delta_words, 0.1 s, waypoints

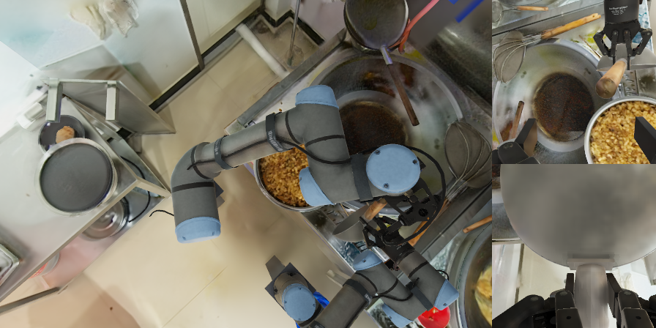R 415 1033 13, -45 53 72, -85 0 -53, 30. L 366 730 89, 44 90 1, -75 38 -54, 87. Camera 1380, 0 98 19, 100 0 0

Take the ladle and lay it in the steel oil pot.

R left 2 up 2 away 2 tipaway 0 close 30 L right 2 up 2 near 3 tipaway 0
